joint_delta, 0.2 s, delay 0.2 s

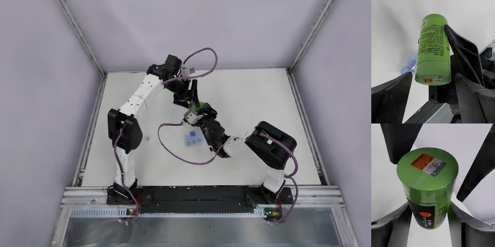R joints 50 105 40 65 31 -48, 377 -28 147, 94 33 -3, 24 -63 74, 49. L joints -26 118 116 -63 32 -16, 364 18 195, 8 -63 -77, -33 -75 58, 63. Camera -169 19 955, 50 4 -87, 0 -100 -4

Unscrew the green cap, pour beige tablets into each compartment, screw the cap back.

R500500500500500500457 L500500500498500500496
